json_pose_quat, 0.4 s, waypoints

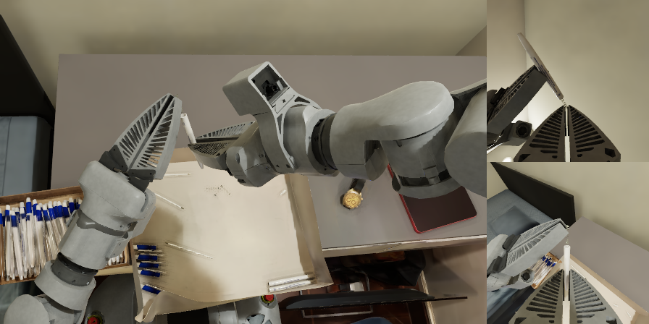R 610 -30 322, 36 48 -80, 66 -73 -14, 8. L 646 10 386, 72 -56 41, 67 71 -22, 4. Camera 372 27 881, 34 -19 -92, -14 -98 15
{"right": {"position": [0.610, -0.030, 0.322], "rotation": [0.173, -0.893, -0.321, -0.263], "gripper": 0.008}, "left": {"position": [0.646, 0.010, 0.386], "rotation": [0.756, 0.114, 0.532, -0.365], "gripper": 0.004}}

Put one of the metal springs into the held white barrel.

{"right": {"rotation": [0.172, -0.893, -0.321, -0.264], "gripper": 0.005}, "left": {"position": [0.643, 0.010, 0.381], "rotation": [0.755, 0.114, 0.532, -0.365], "gripper": 0.002}}
